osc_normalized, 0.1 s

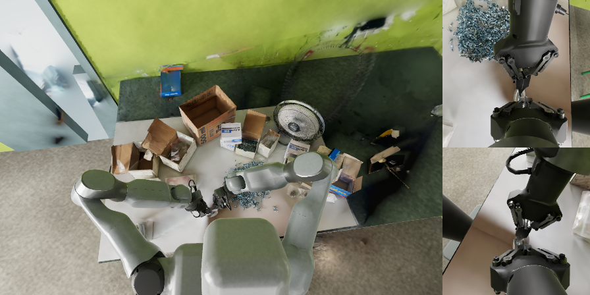R 288 35 83, -20 35 -92, 87 50 1, 2. L 270 45 72, -5 -48 -88, -93 -29 21, 1. Camera 42 9 1288, 45 -2 -89, -1 -100 1

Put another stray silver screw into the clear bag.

[-0.003, 0.002, -0.009, 0.000, 0.000, 0.000, 1.00, 0.000, 0.000, 0.000, 0.000, 0.000, 0.000, 1.00]
